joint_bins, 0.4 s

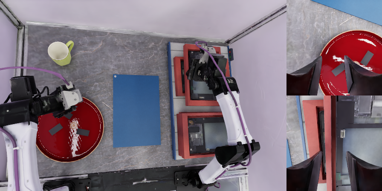R joints 4 127 116 -47 6 3, 532 -269 118, 55 -3 -83, 1 -100 4, 45. L joints 12 103 92 -69 48 77, 376 276 175, 26 -71 -65, -94 -35 1, 40. Camera 307 171 900, 13 -23 -96, -1 -97 23

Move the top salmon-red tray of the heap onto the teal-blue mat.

129 127 104 150 130 129 138 128 128 128 128 128 128 123
